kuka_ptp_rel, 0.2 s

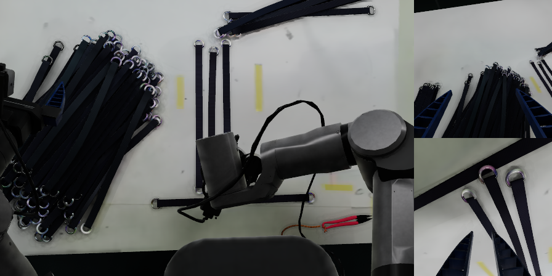R joints -73 -27 95 -99 130 -75 35, 301 -54 38, 17 -10 -98, 43 90 -2, 29. L joints -6 14 33 -126 -137 -83 -63, 431 321 250, 78 -22 -59, -25 -97 2, 102. Camera 144 8 1172, 18 -1 -98, -4 -100 0

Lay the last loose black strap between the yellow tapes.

R: PTP_REL {A1 3.07, A2 1.70, A3 -2.73, A4 -0.63, A5 0.21, A6 -5.99, A7 15.17}
R: GRIP(33.2)
